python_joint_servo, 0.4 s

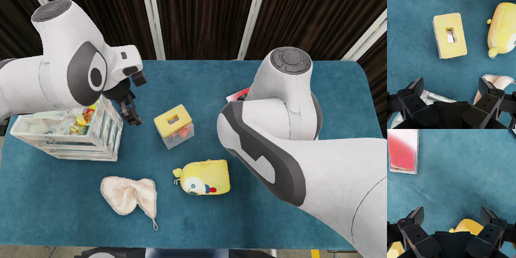R joints 5 -5 4 -146 1 140 19, 444 -179 167, 0 0 -100, -83 -56 0, 85. L joints 3 -6 -11 -136 -16 126 25, 463 153 222, -8 -20 -98, -91 -38 15, 85. Camera 180 -31 841, 35 2 -94, 5 -100 -1
right.servo_j([0.081, -0.096, 0.078, -2.541, 0.016, 2.445, 0.338])
right.gripper.move(0.085)
left.servo_j([0.060, -0.100, -0.185, -2.368, -0.279, 2.196, 0.428])
left.gripper.move(0.085)

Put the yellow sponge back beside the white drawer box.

left.servo_j([-0.008, 0.028, -0.287, -2.386, -0.177, 2.394, 0.026])
